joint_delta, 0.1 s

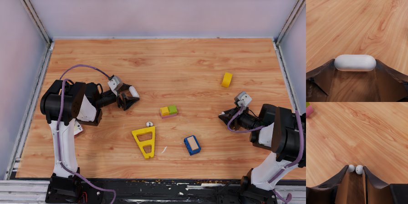R joints -16 97 19 46 -57 -27, 318 -259 24, 66 68 -31, 71 -70 -2, 26. L joints -7 129 44 77 53 5, 419 120 29, 50 -86 -8, -86 -50 2, 68. Camera -160 -5 943, 50 3 -86, 2 -100 -3

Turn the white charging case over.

R500500500500500500474 L500500501500500500466
